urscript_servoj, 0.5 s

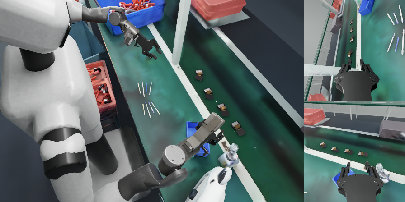R joints -11 20 9 -130 16 51 19, 459 -228 164, 87 29 -39, 32 -95 0, 48. L joints 16 77 4 -103 -9 -31 -27, 421 236 135, 50 -76 -42, -65 -1 -76, 29. Camera 128 -433 817, 20 51 -83, 93 -37 0
servoj([-0.1876, 0.3466, 0.1629, -2.2653, 0.2747, 0.8895, 0.3262]) # right
rq_move(85) # right
servoj([0.2762, 1.3466, 0.0702, -1.8012, -0.1531, -0.5323, -0.4785]) # left
rq_move(153) # left

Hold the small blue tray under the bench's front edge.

servoj([-0.4087, 0.4732, 0.2717, -2.2827, 0.3187, 0.7537, 0.5208]) # right
rq_move(90) # right
servoj([-0.4345, 0.9636, 0.4621, -1.6060, 0.3315, -0.9201, -0.8811]) # left
rq_move(154) # left
